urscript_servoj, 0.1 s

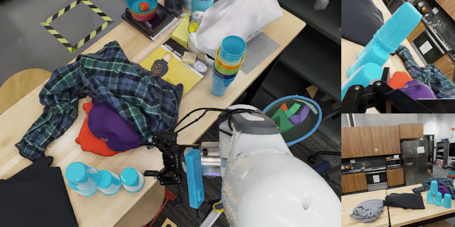R joints -73 5 2 -152 69 96 -21, 198 318 204, -59 77 -24, 50 58 64, 88. Camera 123 149 909, 30 26 -92, 65 -76 0
servoj([-1.2693, 0.0900, 0.0372, -2.6572, 1.2050, 1.6691, -0.3626])
rq_move(1)

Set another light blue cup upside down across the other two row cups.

servoj([-1.3184, 0.1927, -0.0071, -2.5493, 1.1587, 1.5880, -0.5493])
